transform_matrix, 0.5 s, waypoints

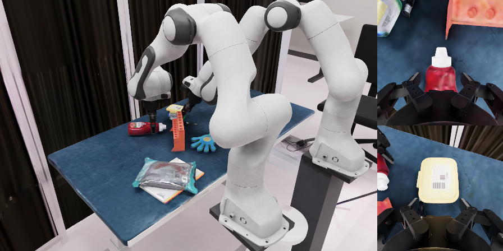R 617 26 33, 42 22 -88, 46 -89 0, 85. L 615 214 23, 0 0 -100, -88 48 0, 85. Camera -463 809 735, 69 -52 -50, -60 -80 0
right matrix: 0.782 0.457 0.423 0.617 0.399 -0.890 0.222 0.026 0.478 -0.004 -0.878 0.033; gripper: 0.085
left matrix: -0.476 -0.880 -0.002 0.615 -0.880 0.476 -0.001 0.214 0.002 0.001 -1.000 0.023; gripper: 0.085

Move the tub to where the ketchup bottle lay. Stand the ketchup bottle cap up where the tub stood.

right matrix: 0.786 0.461 0.412 0.624 0.405 -0.888 0.219 0.029 0.467 -0.005 -0.885 0.030
left matrix: -0.476 -0.880 -0.002 0.616 -0.880 0.476 0.000 0.214 0.001 0.001 -1.000 0.022
